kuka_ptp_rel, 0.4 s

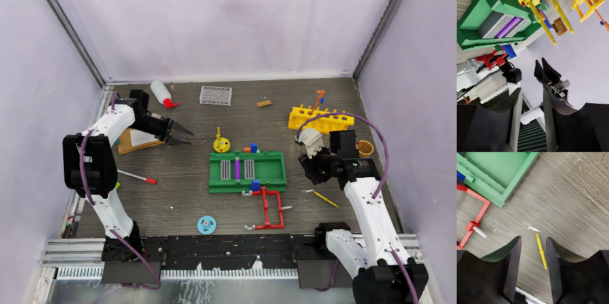R joints 1 51 45 -51 -16 -32, 211 -271 148, 52 29 -81, 60 -79 10, 31. L joints -4 107 79 -54 53 -58, 335 128 170, 3 -81 -59, 76 -36 54, 26. Camera -171 -29 950, 50 2 -87, -1 -100 -3

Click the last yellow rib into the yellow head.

R: PTP_REL {A1 1.54, A2 11.14, A3 2.86, A4 -5.17, A5 6.47, A6 -5.37}
R: GRIP(31.0)
L: PTP_REL {A1 1.04, A2 -8.36, A3 -6.53, A4 5.04, A5 -2.70, A6 9.83}
L: GRIP(27.0)
